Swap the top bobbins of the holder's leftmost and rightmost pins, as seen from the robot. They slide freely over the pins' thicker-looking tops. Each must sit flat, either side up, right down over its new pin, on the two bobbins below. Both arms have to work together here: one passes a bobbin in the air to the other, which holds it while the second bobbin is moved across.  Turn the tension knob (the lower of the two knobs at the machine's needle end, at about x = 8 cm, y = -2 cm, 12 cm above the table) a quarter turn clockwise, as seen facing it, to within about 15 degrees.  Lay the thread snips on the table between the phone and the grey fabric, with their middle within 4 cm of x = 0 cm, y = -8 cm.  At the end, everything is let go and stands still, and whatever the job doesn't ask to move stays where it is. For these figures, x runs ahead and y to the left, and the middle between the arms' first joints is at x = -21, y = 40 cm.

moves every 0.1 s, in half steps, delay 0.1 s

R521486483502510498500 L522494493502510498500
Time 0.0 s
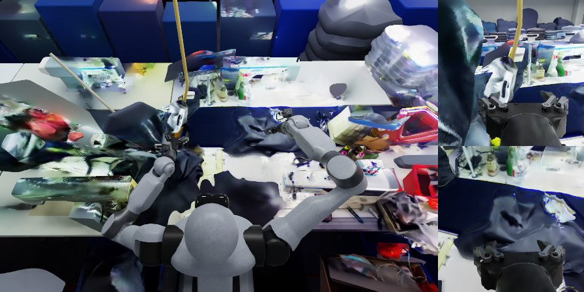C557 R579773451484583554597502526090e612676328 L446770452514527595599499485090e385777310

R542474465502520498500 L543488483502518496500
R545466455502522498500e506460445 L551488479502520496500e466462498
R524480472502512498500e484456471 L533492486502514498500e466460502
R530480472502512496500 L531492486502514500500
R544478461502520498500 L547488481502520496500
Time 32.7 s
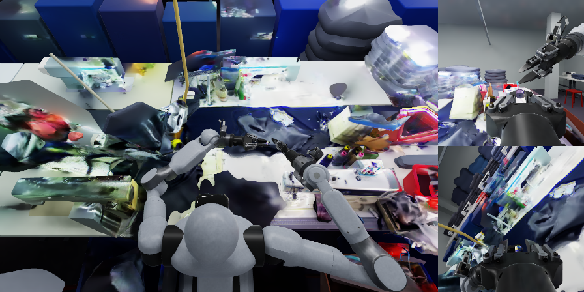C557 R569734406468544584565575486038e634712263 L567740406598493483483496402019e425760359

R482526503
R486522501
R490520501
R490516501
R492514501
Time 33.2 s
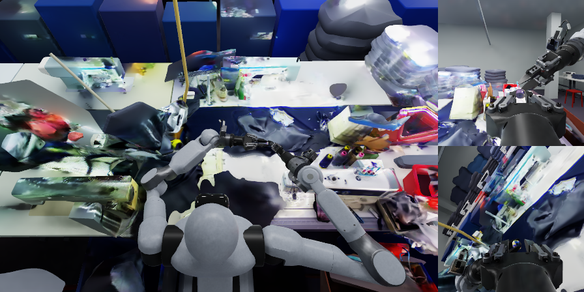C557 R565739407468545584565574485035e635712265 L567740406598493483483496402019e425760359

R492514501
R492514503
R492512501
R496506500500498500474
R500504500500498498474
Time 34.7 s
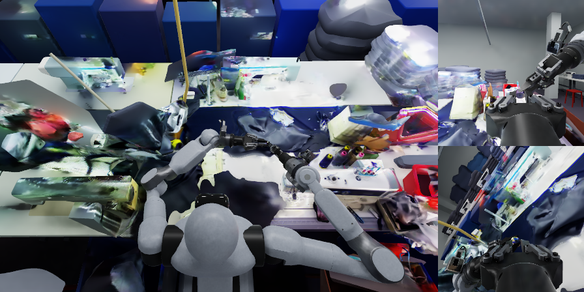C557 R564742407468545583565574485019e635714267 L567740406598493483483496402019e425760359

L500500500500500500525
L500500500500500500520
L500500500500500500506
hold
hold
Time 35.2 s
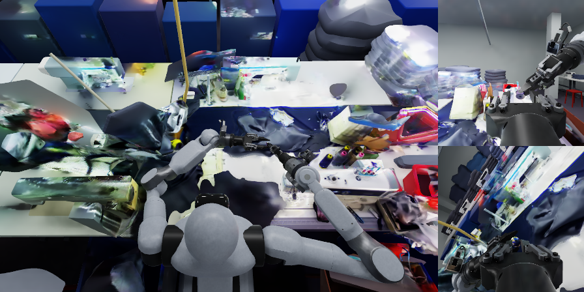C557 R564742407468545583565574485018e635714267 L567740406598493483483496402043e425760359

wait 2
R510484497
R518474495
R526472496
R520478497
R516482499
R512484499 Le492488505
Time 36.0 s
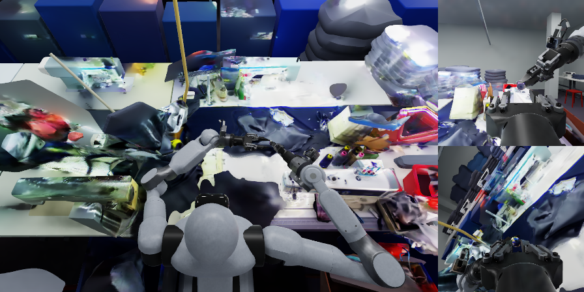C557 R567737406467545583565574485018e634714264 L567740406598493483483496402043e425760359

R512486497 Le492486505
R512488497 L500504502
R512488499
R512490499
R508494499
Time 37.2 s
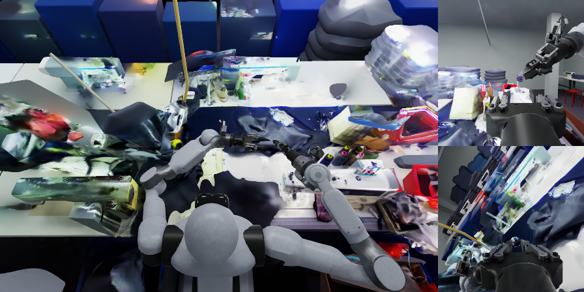C557 R571733406469545584565574485018e634713263 L567740406598493483483496402043e424759360

R565524514491514493490e498486498
R603532519487524489490e498480500
R632538520485530487490e498474500
R655542516481534483490e496466502
R677544509479538481490e497460508
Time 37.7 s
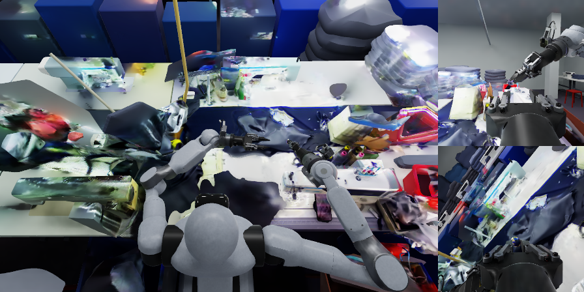C557 R593740409488555583567566466018e633709263 L567740406598493483483496402043e424759360

R690540498477542479490e497458512
R699536485474544478490e495456518
R701526475474546476490e496454524
R696516463474546476490e496454530
R683508454472544476490e494456536
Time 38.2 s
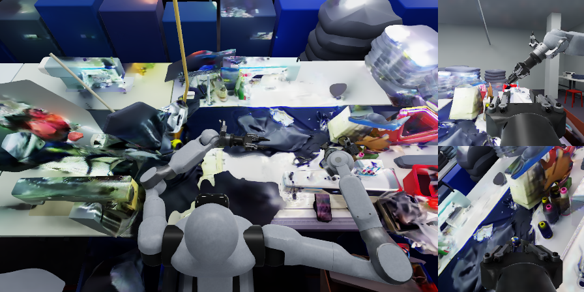C557 R642749405530570565557541429018e632698267 L567740406598493483483496402043e424759360

R671498447472544476490e495460540
R653490446474540478490e495464544
R635484447477538479490e495468546
R617480448479536481490e495474548
R595482454481532483490e495480546
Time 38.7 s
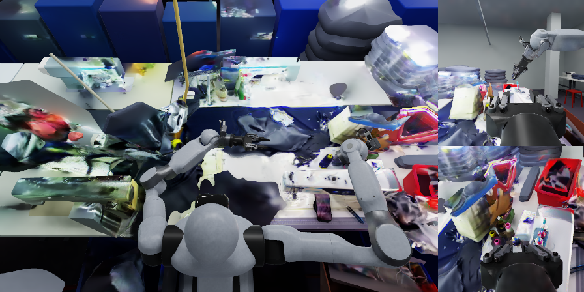C557 R681747391562572531532512406018e631689277 L567740406598493483483496402043e424759360

R576484459483528485490e497484544
R558486464485524487490e496490538
R544488473489520491490e498494532
R531492482494514494490e498496524
R519494489496508496490e499498514
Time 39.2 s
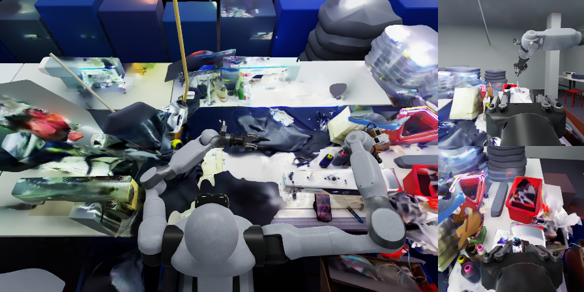C557 R697743382574567507511497401018e630686287 L567740406598493483483496402043e424759360

R508498493e500500506
hold
hold
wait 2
R508518499
R514530499
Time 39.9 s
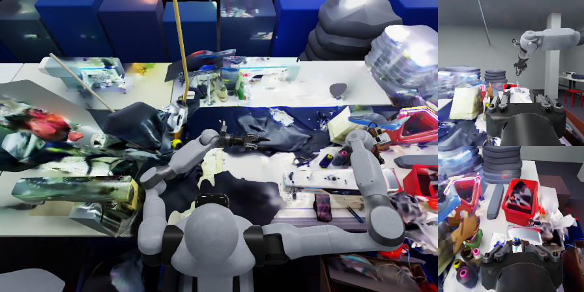C557 R699743381575566504509496400018e630686288 L567740406598493483483496402043e424759360

R514536497
R512526497
R510520499
R508518499
R508518499
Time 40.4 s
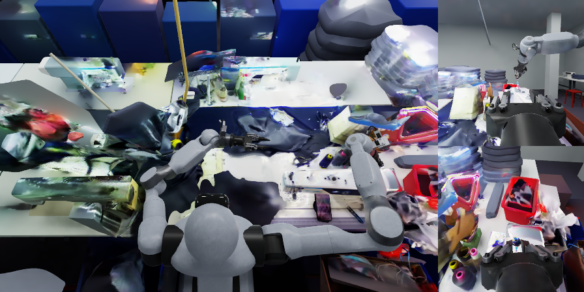C557 R702749381575566504509496400018e631689288 L567740406598493483483496402043e424759360

R508516499
R508516497e506518502
R508514497e506518502
R502510500
hold
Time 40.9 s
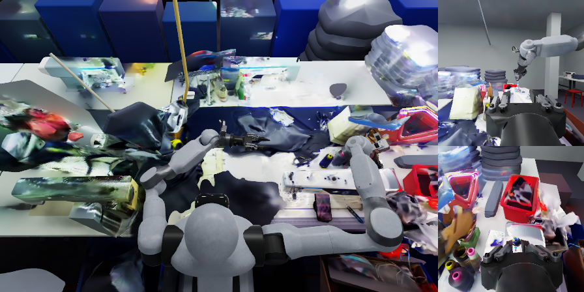C557 R703752380575566504509496400018e632691288 L567740406598493483483496402043e424759360

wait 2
R500504502
R502508502
R502512500
R502514500
R500516500
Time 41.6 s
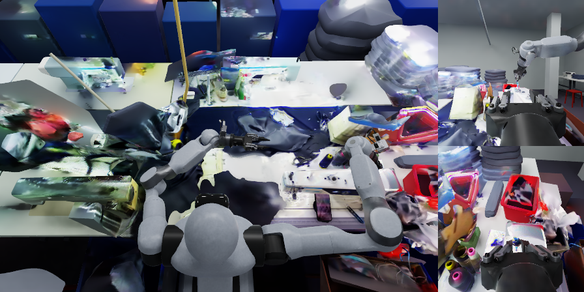C557 R704754381575566504509496400018e633692289 L567740406598493483483496402043e424759360

R500518498
R500516498
R500516500
R500514500
R500514500
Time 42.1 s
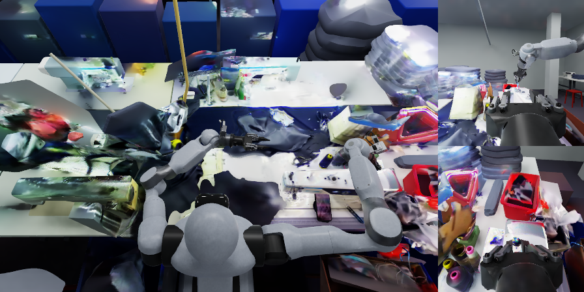C557 R704757380575566504509496400018e633693289 L567740406598493483483496402043e424759360

R500514500
R502516500
R500514500
R500514498
R500516498
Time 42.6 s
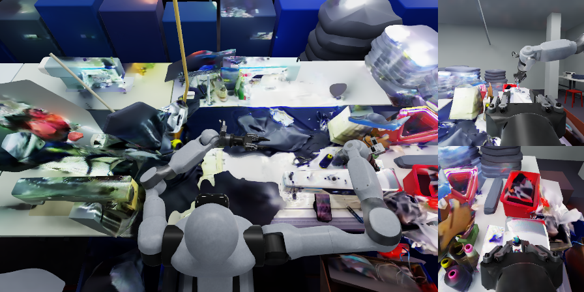C557 R704760380575566504509496400018e633694289 L567740406598493483483496402043e424759360

R500516500
R500514500
R500514500
R500514500
R500510500
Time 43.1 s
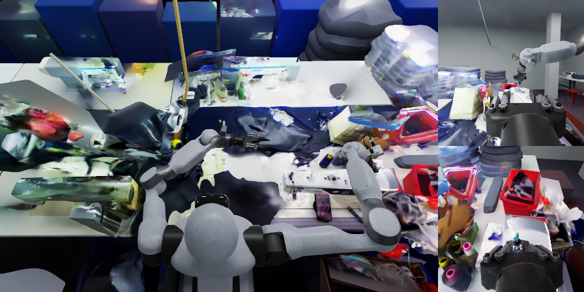C557 R704764380575566504509496400018e634696289 L567740406598493483483496402043e424759360

hold
hold
hold
R500500500500500500514
R500500500500500500514
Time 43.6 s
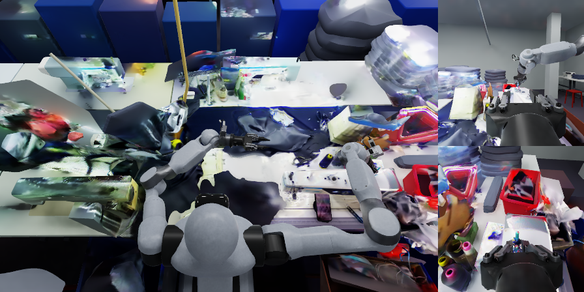C557 R704764380575566504509496400019e634696289 L567740406598493483483496402043e424759360

R500500500500500500511
hold
hold
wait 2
R492454501
R486408501
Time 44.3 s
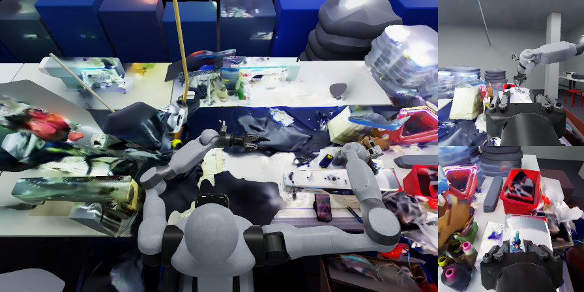C557 R704763380575566503508495400030e633695287 L567740406598493483483496402043e424759360

R491414489496484500500
R496456470492470505500
R495494458491466509506
R499494454490466507506
R503496448488466505507
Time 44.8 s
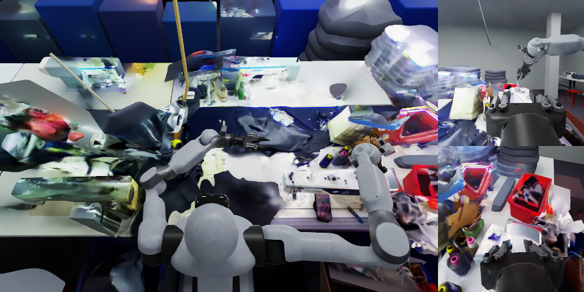C557 R702751375571569515530491405033e631690275 L567740406598493483483496402043e424759360

R501500448488466507500
R501500448488468507505
R505498448488468505500
R503502450488466505500e457448463
R503504450488466507500e458446475
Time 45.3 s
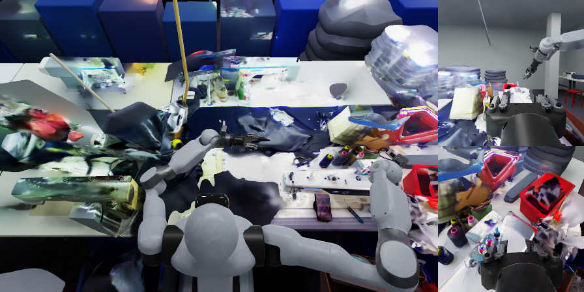C557 R702750364559575530560485421041e623679261 L567740406598493483483496402043e424759360

R506506445486468505505
R507510447486468507505
R507514451488468507505e470456508
R511518449488470505500
R507530453488468505500
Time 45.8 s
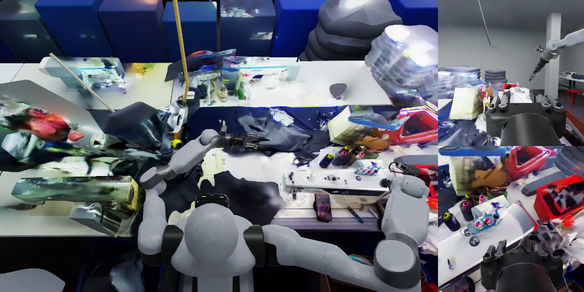C557 R701753354543581539583482447046e614667259 L567740406598493483483496402043e424759360

R505532460488468505500e492476533
R506542464488468507500e497474550
R507552459484468505500
R506564466486470505500
R504568476490470505500
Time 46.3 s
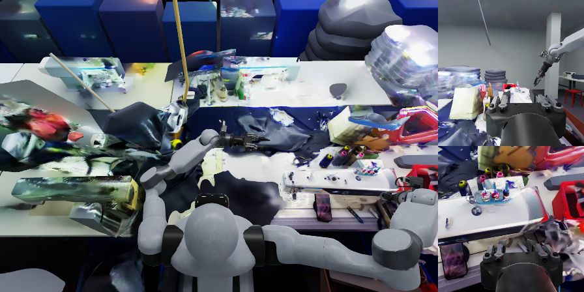C557 R701764346525588541596483478047e615665266 L567740406598493483483496402043e424759360

R505552484494480502500
R505552484492482503500e522520529
R501560484490474505500e526528534
R503556482492480505500
R505552484494480504500
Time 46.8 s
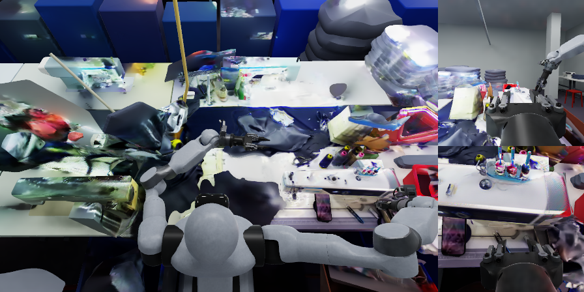C557 R700779342512591539599486502047e622672272 L567740406598493483483496402043e424759360

R505560484492474505500
R503556484492480503500
R505552486492480503500
R503560484490474505500
R503554488492480503500
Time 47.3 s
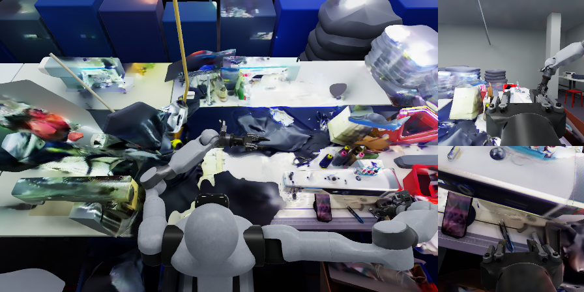C557 R700794338500594534597491524047e628682277 L567740406598493483483496402043e424759360

R505548490494480502500
R505550490494476502500
R503554490494480504500
R506526494498490502500
R508518495498492500500
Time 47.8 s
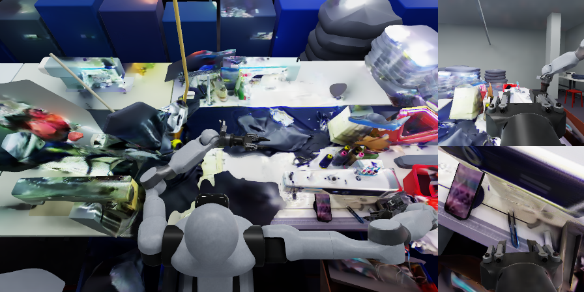C557 R699807335491596528591497542047e634695281 L567740406598493483483496402043e424759360

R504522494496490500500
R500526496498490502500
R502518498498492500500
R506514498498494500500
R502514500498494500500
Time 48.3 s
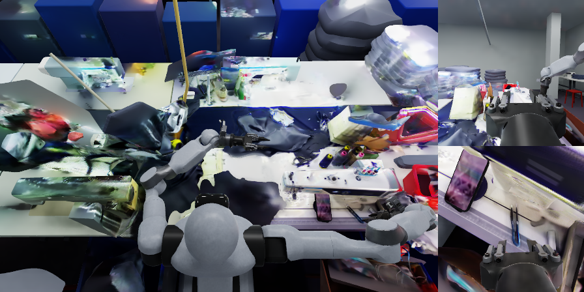C557 R700813334487596524586499550047e635702283 L567740406598493483483496402043e424759360

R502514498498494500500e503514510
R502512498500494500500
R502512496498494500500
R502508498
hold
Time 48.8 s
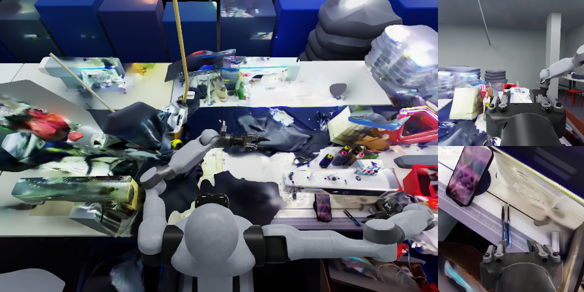C557 R700816333486597522584500554047e636705284 L567740406598493483483496402043e424759360

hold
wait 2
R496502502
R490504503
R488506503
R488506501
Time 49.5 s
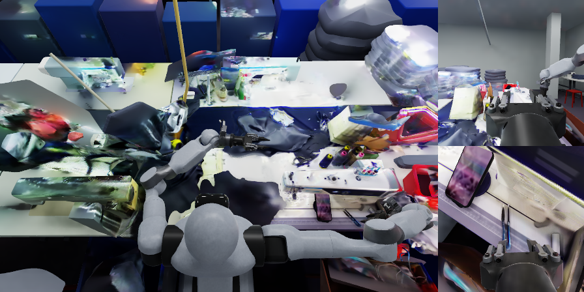C557 R699817334486596522584500555047e636705284 L567740406598493483483496402043e424759360

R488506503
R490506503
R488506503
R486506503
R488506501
